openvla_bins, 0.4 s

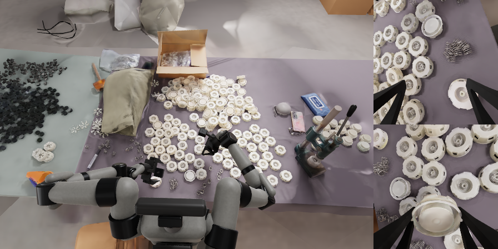R 104 145 1231, -55 53 65, 33 -58 75, 60. L -143 251 1152, 61 28 74, -20 96 -19, 87. Camera 1203, 0 -56 -83

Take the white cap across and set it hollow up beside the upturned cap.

102 146 98 116 77 174 149 148 109 120 164 206 115 251
